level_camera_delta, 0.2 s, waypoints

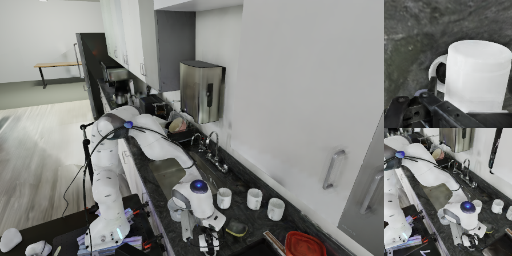R 80 879 666, 17 98 5, -11 -3 99, 84. Camera 1054, 0 42 91, 100 0 0

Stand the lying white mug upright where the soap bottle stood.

R499497500496501521499
